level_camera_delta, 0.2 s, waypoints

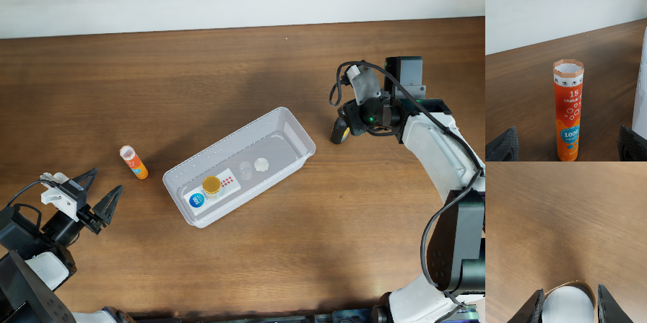R 228 780 417, -30 82 48, 88 3 48, 31. L -279 772 251, 55 13 83, 83 0 -55, 63. Camera 893, 0 93 36, 100 0 0

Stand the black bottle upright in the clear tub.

R494425513513483503469 L500500500500500500501
